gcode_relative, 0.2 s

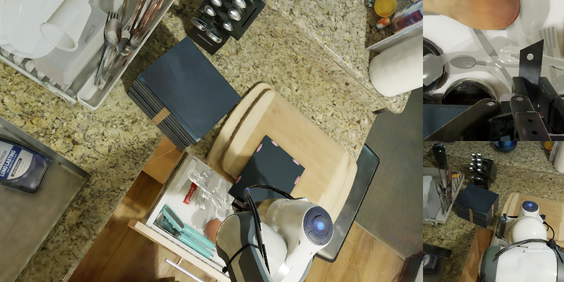R 440 -210 57, 7 -2 -100, 53 85 2, 17. Camera 425 240 1000, 19 -35 -92, 3 -93 36

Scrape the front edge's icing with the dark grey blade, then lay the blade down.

G91 G1 X2.4 Y4.9 Z-1.8 A0.0 B0.0 C0.0 S0.0
